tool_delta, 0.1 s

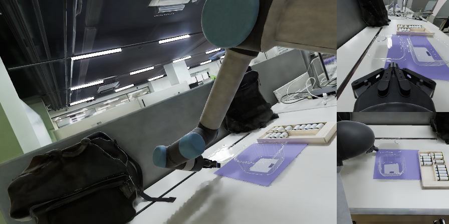R 91 335 766, 67 57 48, 59 -1 -81, 1. Camera 381, -2 5 100, 93 37 0

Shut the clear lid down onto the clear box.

R542506473500500501499
